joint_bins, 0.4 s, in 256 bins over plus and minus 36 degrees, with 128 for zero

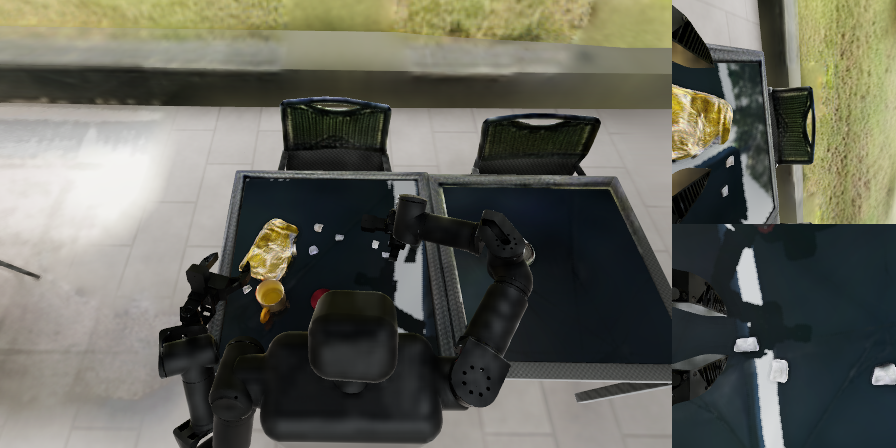R joints -100 -34 110 -99 -49 66 41, 476 -164 59, 1 1 -100, 98 -18 1, 41. L joints 25 11 48 -159 29 62 -34, 370 333 229, 92 -26 -30, -27 -96 2, 94. Camera -115 26 1223, 52 1 -86, 1 -100 0

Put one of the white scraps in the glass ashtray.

127 138 134 139 135 118 140 115 128 128 128 128 128 128 128 255
